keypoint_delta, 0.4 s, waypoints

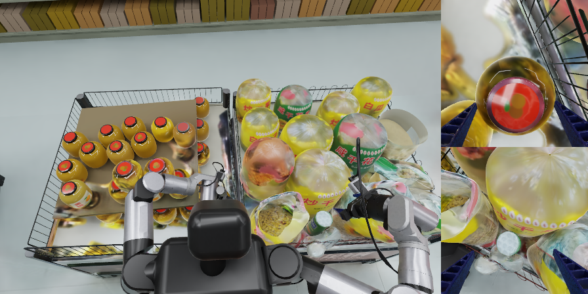R 470 1004 360, -28 84 47, 85 -1 53, 103. L -43 1274 495, 12 94 32, 93 0 -36, 102. Camera 1408, -2 85 53, 100 2 0

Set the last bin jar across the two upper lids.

L499503500496500502504500498
